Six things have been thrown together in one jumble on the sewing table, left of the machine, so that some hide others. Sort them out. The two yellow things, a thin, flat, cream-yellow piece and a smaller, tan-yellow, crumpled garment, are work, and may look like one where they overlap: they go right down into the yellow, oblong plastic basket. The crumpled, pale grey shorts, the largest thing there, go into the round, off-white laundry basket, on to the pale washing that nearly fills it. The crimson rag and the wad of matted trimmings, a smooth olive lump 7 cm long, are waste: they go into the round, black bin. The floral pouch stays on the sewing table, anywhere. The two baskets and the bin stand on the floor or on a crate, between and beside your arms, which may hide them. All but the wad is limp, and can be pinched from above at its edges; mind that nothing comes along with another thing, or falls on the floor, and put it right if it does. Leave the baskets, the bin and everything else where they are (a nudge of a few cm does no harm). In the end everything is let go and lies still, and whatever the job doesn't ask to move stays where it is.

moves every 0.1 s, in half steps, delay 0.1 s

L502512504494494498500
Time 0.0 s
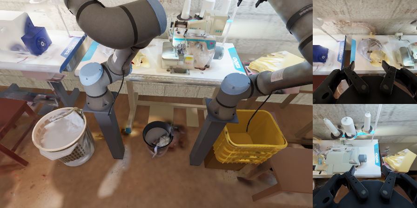C549 R623580489504588547600501491088 L418581508504588547600500492087

L505522510488490495500
L509546519473478492500
L510562525465468490500
L516588535459454489492
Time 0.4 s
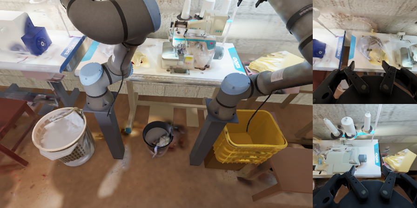C549 R623580489504588547600501491088 L419586510503593538600496502087

L517598543459448489492
L521612549465440490488
L523618551469438492495
L526626552478432493491
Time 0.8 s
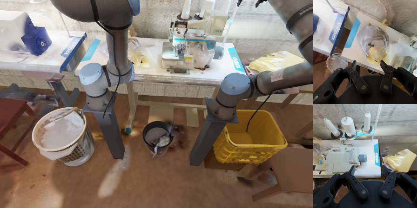C549 R623580489504588547600501491088 L423608519501599513590494542076

L526628556482432495495
L526630556488430497491
L526632556490430499495
L526632556492428499490
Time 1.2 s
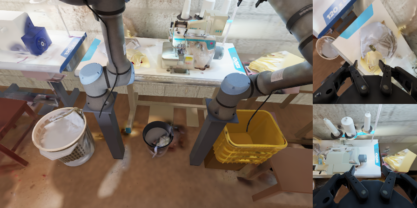C549 R623580489504588547600500491088 L428631530500600503563497578066

L526632556494428498494
L523620551496436498491
L521608545498442500500
L516576533498460500495
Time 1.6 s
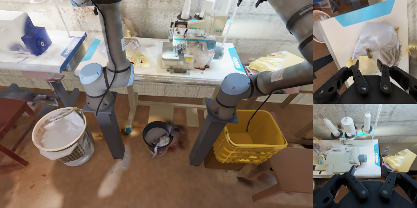C549 R623580489504588547600500491088 L432654540500600500525499597057

L512554523498470500500
L505524510500488500500
L502510506
hold
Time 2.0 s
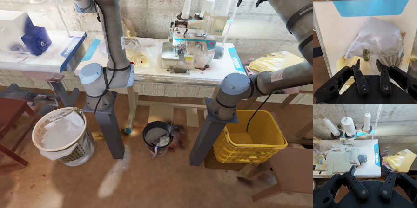C549 R623580489504588547600500491088 L433660542500600500513500599055

hold
hold
L500518502
L500534502
L500566502
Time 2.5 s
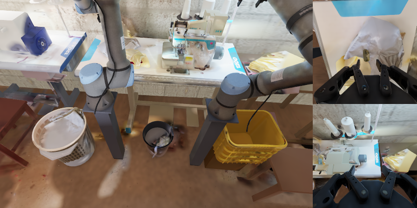C549 R623580489504588547600500491088 L433663543500600501513499599055

L500584502
L500586500
L502576500
L502552500
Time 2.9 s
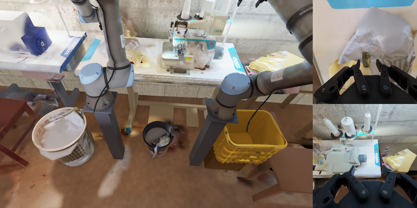C549 R623580489504588547600500491088 L433676543500600501513499599055

L502536500
L500516498498500500460
L500508498498500500460
L500504498500500500460
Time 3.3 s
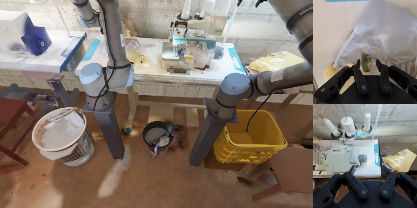C549 R623580489504588547600500491088 L433682543500600500513500599038

L500502500500500500461
L500502500500500500476
L500500500500500500480
L500500500500500500480
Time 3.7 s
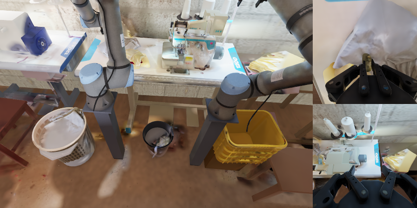C549 R623580489504588547600500491088 L433682543500600500513500599019

L500500500500500500480
hold
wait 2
L500486500
L500474500
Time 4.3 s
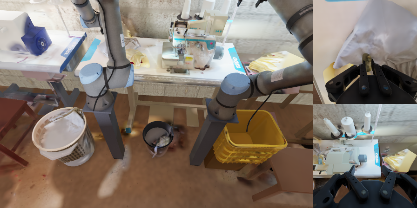C549 R623580489504588547600500491088 L433682543500600500513500599019

L500444500
L500428500
L500416502
L500418502
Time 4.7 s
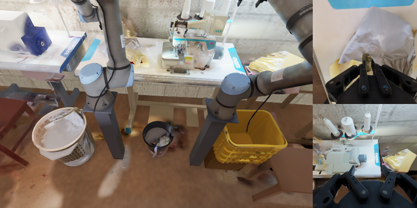C549 R623580489504588547600500491088 L434670543500600500513500599019

L500436502
L500454500
L500478500
L498488500
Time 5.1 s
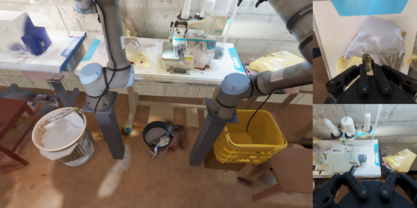C549 R623580489504588547600500491088 L434661543500600500513500599019

hold
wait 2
L507500482
L516504465
L535508427
